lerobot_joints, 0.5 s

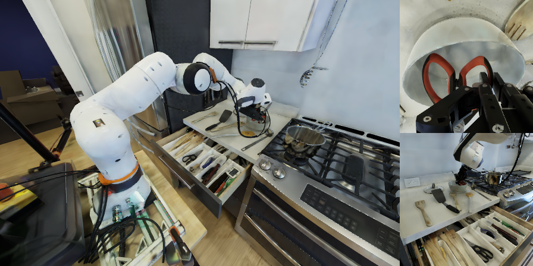R joints 4 63 -9 -64 42 152 -36, 881 -12 84, 51 19 -84, -12 98 15, 8. Camera 16 -440 567, 52 63 -58, 76 -64 -2
{"j1.pos": 3.8, "j2.pos": 62.7, "j3.pos": -8.9, "j4.pos": -63.7, "j5.pos": 42.5, "j6.pos": 152.2, "j7.pos": -36.3, "grip.pos": 10}

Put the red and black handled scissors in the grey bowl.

{"j1.pos": 3.5, "j2.pos": 73.0, "j3.pos": -9.6, "j4.pos": -52.2, "j5.pos": 41.7, "j6.pos": 153.9, "j7.pos": -33.6, "grip.pos": 0}
